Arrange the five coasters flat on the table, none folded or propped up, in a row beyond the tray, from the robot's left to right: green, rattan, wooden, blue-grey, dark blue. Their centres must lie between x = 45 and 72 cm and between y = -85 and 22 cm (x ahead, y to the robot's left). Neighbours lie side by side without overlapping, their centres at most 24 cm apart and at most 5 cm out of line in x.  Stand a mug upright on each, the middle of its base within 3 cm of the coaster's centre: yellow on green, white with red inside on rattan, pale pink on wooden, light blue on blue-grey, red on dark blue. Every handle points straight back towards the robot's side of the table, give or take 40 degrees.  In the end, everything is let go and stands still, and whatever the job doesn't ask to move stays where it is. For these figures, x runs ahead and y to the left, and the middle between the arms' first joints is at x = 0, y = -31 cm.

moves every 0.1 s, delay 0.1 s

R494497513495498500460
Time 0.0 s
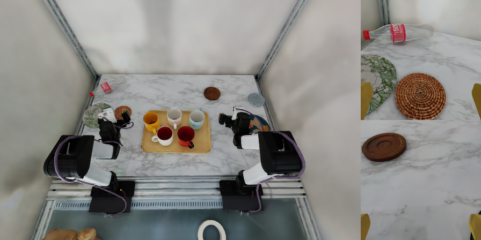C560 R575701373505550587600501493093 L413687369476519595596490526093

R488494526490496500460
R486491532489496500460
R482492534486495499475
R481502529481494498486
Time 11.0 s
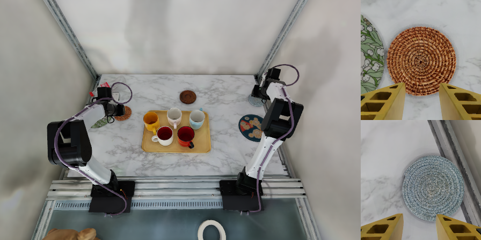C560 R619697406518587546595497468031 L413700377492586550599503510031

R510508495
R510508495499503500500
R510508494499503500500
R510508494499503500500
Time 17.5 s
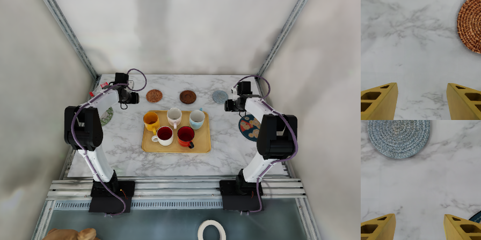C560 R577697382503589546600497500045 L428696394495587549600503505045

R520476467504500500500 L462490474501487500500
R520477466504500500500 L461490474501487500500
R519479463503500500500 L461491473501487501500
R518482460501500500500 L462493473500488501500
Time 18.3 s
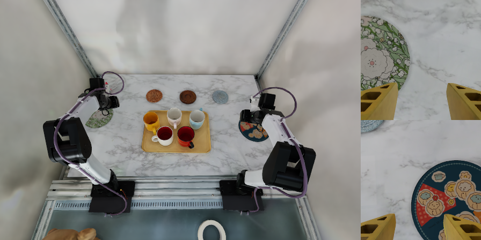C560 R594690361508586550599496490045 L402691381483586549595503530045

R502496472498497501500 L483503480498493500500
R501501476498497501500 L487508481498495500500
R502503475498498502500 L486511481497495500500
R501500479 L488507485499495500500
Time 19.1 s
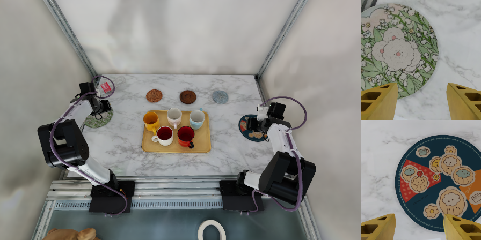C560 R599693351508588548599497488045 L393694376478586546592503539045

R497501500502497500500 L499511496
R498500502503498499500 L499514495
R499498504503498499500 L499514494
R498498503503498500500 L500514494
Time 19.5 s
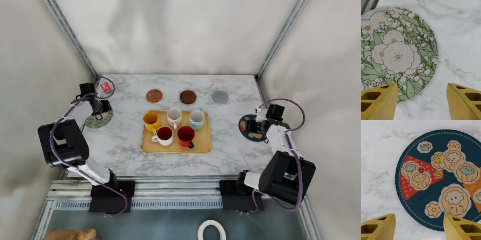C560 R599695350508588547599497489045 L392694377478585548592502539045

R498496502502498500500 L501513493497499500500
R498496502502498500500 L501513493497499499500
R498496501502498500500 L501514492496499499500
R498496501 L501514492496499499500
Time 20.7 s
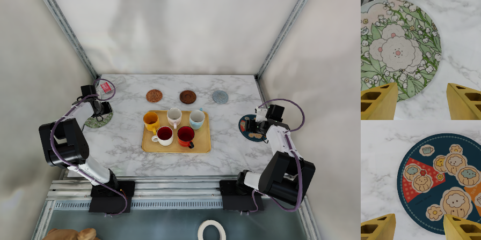C560 R598695351507587549600498491045 L392697376477586546592503540045

L501501498
L501501498
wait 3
R494509509 L502508512
R487518519 L503516525
R486522523 L503517530
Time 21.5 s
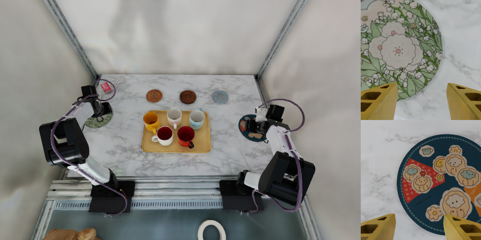C560 R597695352507586550600498491045 L392700375478587543591503540045

R485529527 L502511542505500502500
R489530528500504499500 L502504550509499503500
R492528528500505498500 L501501552510499503500
R496526521501505497500 L500504541509499502500
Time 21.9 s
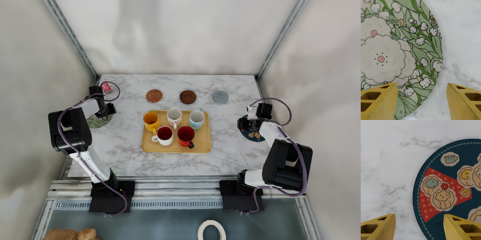C560 R591703359503587549600500494045 L393710382478590538591505541045

R501524515501505497500 L500505531508500502500
R504524510501505497500 L499505524508500502500
R504525507500504497500 L500506522508500502500
R502526502500503498500 L502510516507501501500
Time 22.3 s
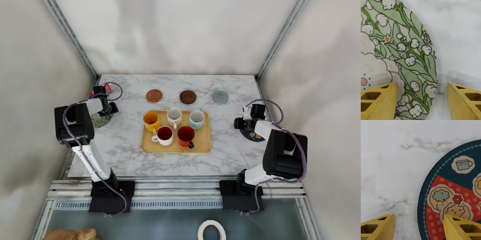C560 R590710362504587549600500493045 L393715387477588540591505542045

R501526499500503498500 L504517508505501500500
R501519499500503498500 L505517503
R501513500500503498500 L507517500
R501514497497502498500 L508517497497502498500
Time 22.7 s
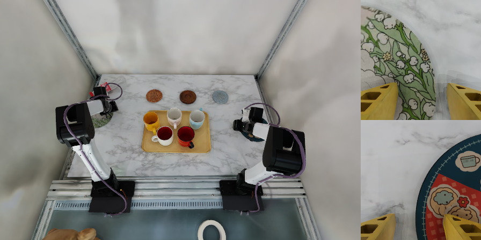C560 R590714362505585552600499492045 L391715390474584547590504543045

R500514496496502498500 L508517496497502498500
R500514496496502499460 L508517496497502498460
R500514495495502499460 L508517496497502498460
R499514493495502500476 L509517495496502497477
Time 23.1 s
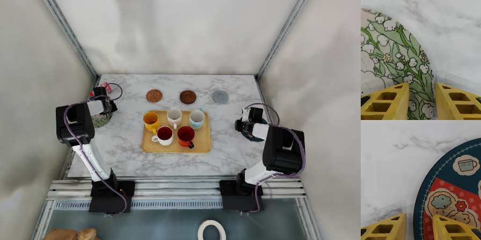C560 R590714364506584554600498491017 L391715391473583548590504544016

R498514490494501500491 L508517492495502497491
R498513490494501500492 L508517492495502497491
R498513489493501501492 L508517492494502497492
R498513489493501501492 L509517491494502497492
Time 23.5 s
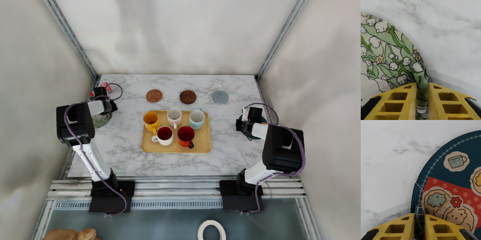C560 R590714365507583555600497491009 L391715392473583549590504544009

R498513489493501501492 L508517491494502497492
R498513489493500501492 L508517491494502497492
R498513489493500501492 L508517491494502497492
R498513489493500501492 L508517491494502497492
R498513488493500501492 L508517491494502497492
R499507494493500501492 L511510494494503497492
R500500499493499501492 L514503496494504497492
R500496513493497501492 L529499497494508497492
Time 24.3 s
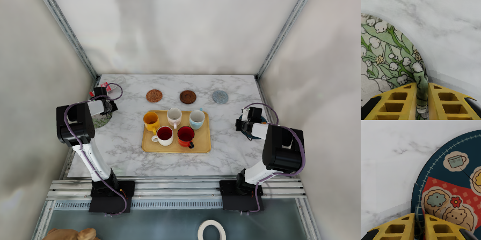C560 R590714365507584554599498490009 L391715392473583549590504544009

R499492526494495500492 L543495498495511497492
R498489531496494500492 L548493498495513498492
R497490536497493500492 L551493500496514497492
R498491539498493500492 L550493503496514497492
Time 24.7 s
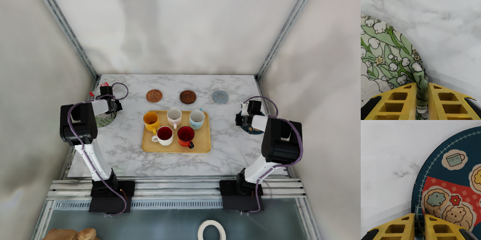C560 R591713372506586550600498492009 L400715393476583549593505537009

R499492542499493500492 L548493506496514497492
R498491544500493500492 L547493515497514497492
R498490545500493500492 L543493524498513498492
R497490544500493500492 L537493529499512498492
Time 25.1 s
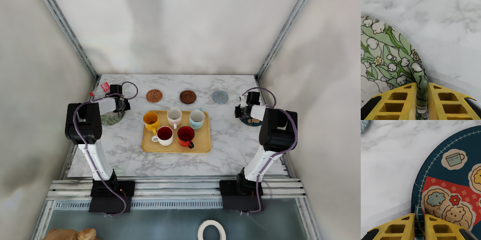C560 R592713386505587549600497496009 L414715395482585549596505526009

R497491544500493501492 L534493533499511498492
R497492543500493501492 L531493535499510498492
R496492542500493501492 L529493536499510499492
R495497542499493502492 L526497536499510499492
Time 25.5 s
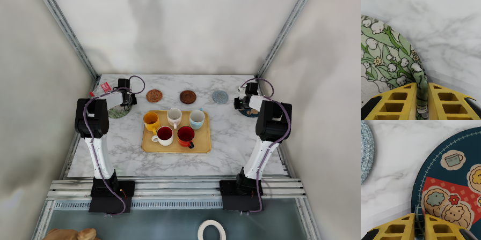C560 R593713400505587550600496499009 L423715407487585550598504519009

R494501542499493502492 L524502536499509500492
R494503534499494502492 L520503529499508500492
R493502521499494502492 L516505517498507500492
R493503509498495502492 L512507506496507500492
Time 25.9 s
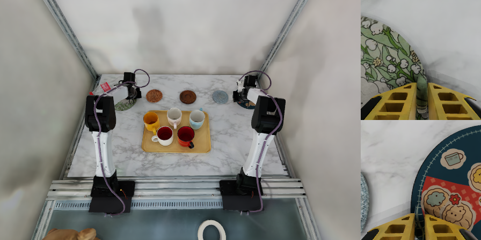C560 R594714414504586551600495501009 L428715419489584553599503514009

R493503504497495502492 L509506501496506500492
R493503502497496502492 L508506499496506500492
R493503500497496502520 L508507497496505500520
R493503499497496502520 L508506497496505500520
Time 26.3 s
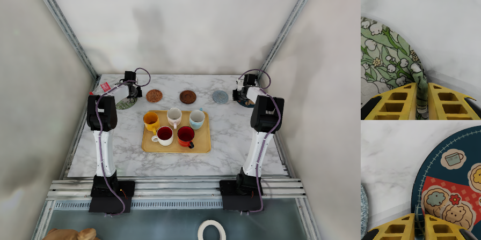C560 R593714416503586552600495502010 L429715421490584553599503514010

R493502499497496502516 L508506497496505500515
R494501499498496502500 L505506497496505500500
R495501499498497502500 L505506497496505500500
R496501499499497502500 L505506497496504500500
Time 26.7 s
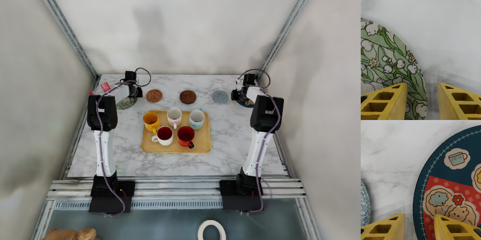C560 R593714416502586551600496503027 L429715421490584553599504512027

R497489499 L505493497497503499500
R498476499 L505481497498502499500
R498463498 L505466497499503499500
R499450500 L505453497
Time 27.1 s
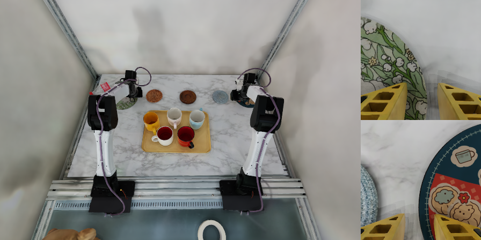C560 R591713415499588547600498506027 L430715419491586549599504510027

R493442496504499499500 L507442494503504499500
R488435492506498499500 L509430493507505499500
R481430487508496499500 L512421489510507499500
R486439492509497499500 L510425495512506499500
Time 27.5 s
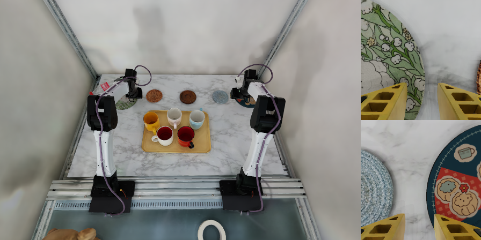C560 R589706412497590544600499508027 L431712414493590542600505507027

R485447487507497499500 L510428491512507499500
R484456481505497499540 L510435486511508499540
R480457475504496499540 L512436478509509500540
R474454472506495499525 L514431476511510499522
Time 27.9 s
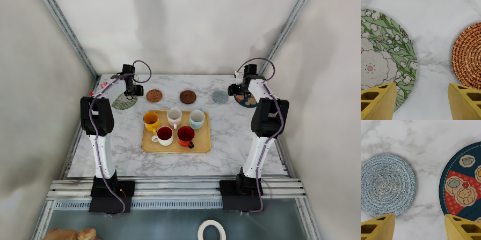C560 R583695409495588546599499512056 L434700409496589545600504501057

R472451473508495499506 L516427476513510499500
R473454472508495499500 L515430475513510498500
R473461472507495500500 L516438471512511498500
R473467470507495500500 L517446467512512498500
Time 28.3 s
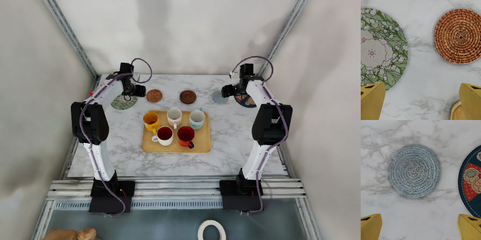C560 R573686400492588547598499520071 L438688401501588548600503492069

R472472470507495500500 L517451464511513498500
R471473470507495500500 L519456464512513498500
R471473472508496501500 L519459465513514498500
R472474473509496501500 L520463465514514497500
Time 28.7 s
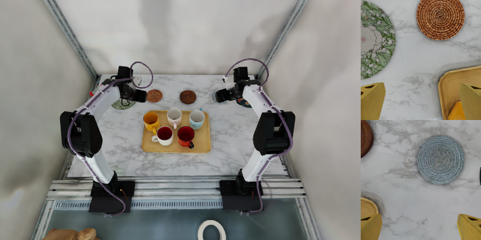C560 R562683390487588546596499529071 L443683387507588548598502481069

R473475473509497501500 L520463468515514496500
R472475475510497501500 L521463471517514496500
R473475477511498502500 L521463472517513495500
R474475478511499502500 L522465472517514495500
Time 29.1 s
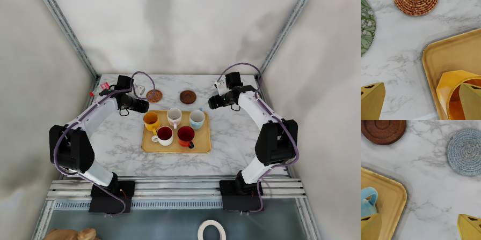C560 R550682379482588544592500538071 L448682372514587546595501468069

R475474479512499502500 L522467472517514494500
R475474482512500502500 L522469472517513494500
R476475481513500502500 L522473471517513494500
R476476482513500502500 L522475471516513493500
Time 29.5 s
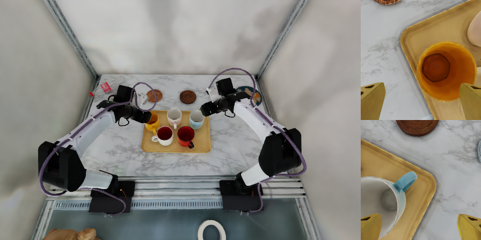C560 R539680368477587543589501546071 L454682359522585547590501456069

R477476482512501502500 L521478472516513493500
R481476489512502503500 L521482473516512493500
R488477494512504503500 L521485475516512492500
R494480497511505503500 L520486479515511492500
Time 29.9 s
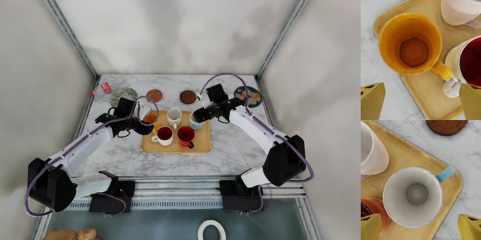C560 R529678360473586542585501553071 L459684346530584546583500445069

R498480501511505502500 L517482488515508492500
R501480505511506503500 L516480493514507492500
R504481508511506503500 L514479496514506492500
R506481509511507503500 L513480497514505492500
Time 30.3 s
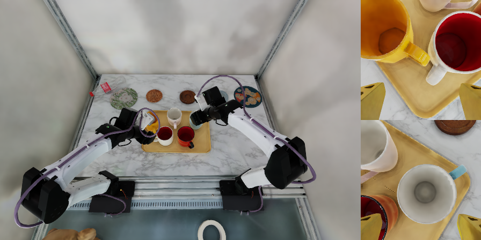C560 R526678357472586542584500554071 L463688338535583544578500438069

R506481510511506503500 L512480498513504492500
R505480510511506503500 L511479500513504492500
R505480510511506503500 L511477503513503492500
R503481510510505503500 L511477503513503492500
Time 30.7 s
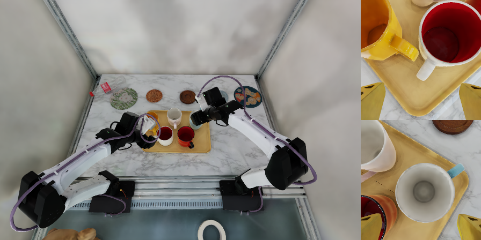C560 R527677357473586544585500553071 L464690334537582544576500435069

R501486509508503502500 L511478502513503492500
R500494506504502501500 L510479502512502492500
R500499503 L509478505512501492500
L508476508512500492500
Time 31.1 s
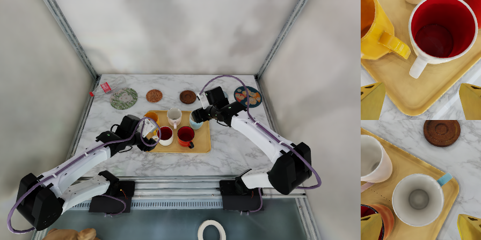C560 R527673359473581552587497549071 L465691331539581543573500432069

L507475510512500492500
L506475510512500492500
L506475510511500492500
L506475510511499492500
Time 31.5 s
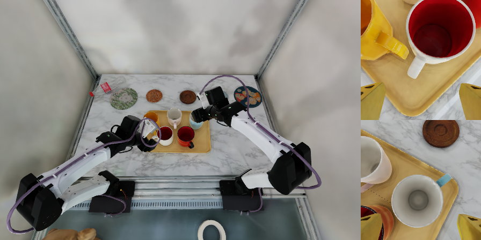C560 R527673359473581552587497549071 L466691331540581544573501432069

L506477509510500493500
L505484507507500495500
L503492505504500497500
L502497502
